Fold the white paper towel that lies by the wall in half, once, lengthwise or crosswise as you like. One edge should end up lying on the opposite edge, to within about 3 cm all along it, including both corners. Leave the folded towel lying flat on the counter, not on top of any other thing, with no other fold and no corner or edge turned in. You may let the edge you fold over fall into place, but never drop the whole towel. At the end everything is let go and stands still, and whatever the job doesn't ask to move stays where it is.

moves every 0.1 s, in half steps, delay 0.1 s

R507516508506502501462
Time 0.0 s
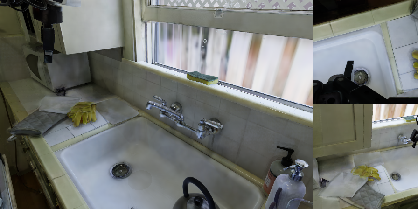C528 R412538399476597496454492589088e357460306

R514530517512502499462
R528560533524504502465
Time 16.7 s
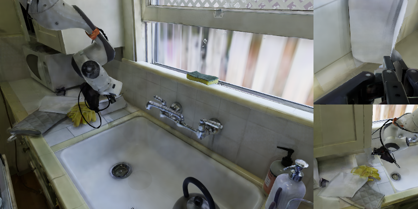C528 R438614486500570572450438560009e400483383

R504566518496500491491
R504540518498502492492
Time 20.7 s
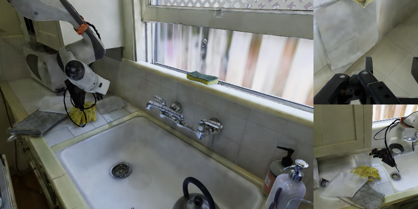C528 R425600481495560580456427552050e395471372

R500504504
R500504504
R500504504
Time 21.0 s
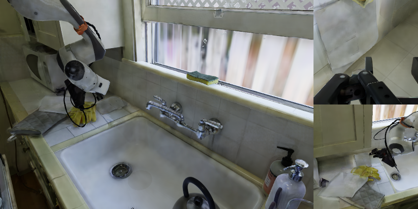C528 R425600481496560580456427552050e395471372

R500504504
R500504504
R500504504
R500504504
R500504504
R500502504
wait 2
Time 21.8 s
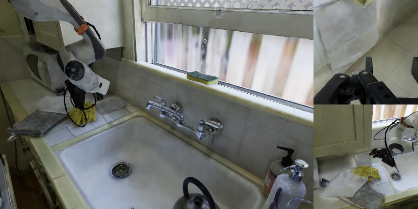C528 R425600481496560580456427552050e395472372

hold
hold
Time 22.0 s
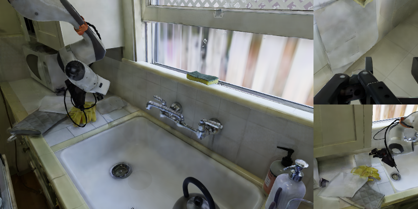C528 R425600482495560580455427552050e395472373

hold
hold
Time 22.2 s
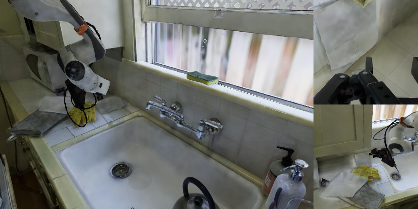C528 R425600482495560580455427552050e395472373

hold
hold
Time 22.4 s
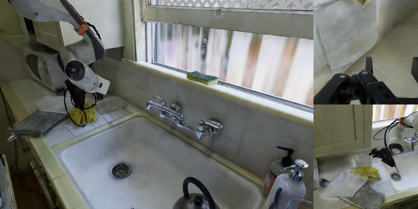C528 R425600482495560580455427552050e395472373

hold
hold
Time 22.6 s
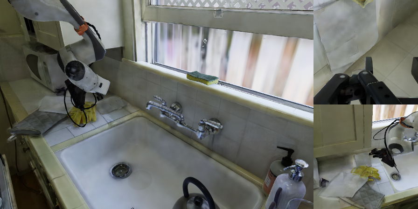C528 R425600482495560580455427552050e395472373

hold
hold
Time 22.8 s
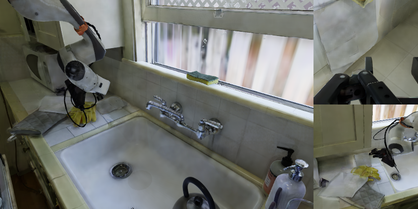C528 R425600482495560580455427552050e395472373

hold
hold
